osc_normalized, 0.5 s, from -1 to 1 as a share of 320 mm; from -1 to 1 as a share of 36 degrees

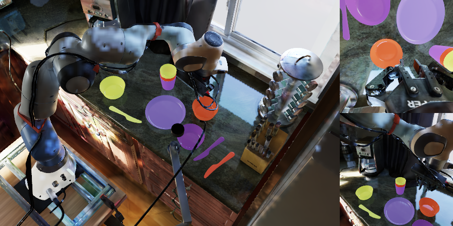R 590 -279 148, 3 14 -99, 2 99 15, 32. Camera -148 -750 1292, 42 35 -84, 65 -76 0

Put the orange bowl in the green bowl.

[-0.009, -0.278, -0.116, 0.133, -0.003, -0.002, 0.26]
